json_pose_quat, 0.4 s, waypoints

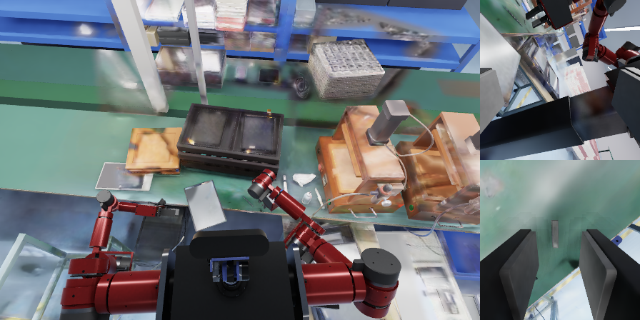R 426 -158 33, 0 0 -100, -83 -56 0, 29. L 354 256 129, -13 -99 -8, -42 -2 91, 78. Camera -104 -15 1253, 54 -3 -84, -4 -100 0
{"right": {"position": [0.426, -0.158, 0.033], "rotation": [0.000, 0.884, -0.467, 0.001], "gripper": 0.029}, "left": {"position": [0.354, 0.256, 0.129], "rotation": [0.671, 0.707, -0.200, 0.099], "gripper": 0.078}}

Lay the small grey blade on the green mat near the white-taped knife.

{"right": {"position": [0.431, -0.157, 0.012], "rotation": [0.000, 0.886, -0.464, 0.001], "gripper": 0.009}, "left": {"rotation": [0.671, 0.707, -0.200, 0.098]}}
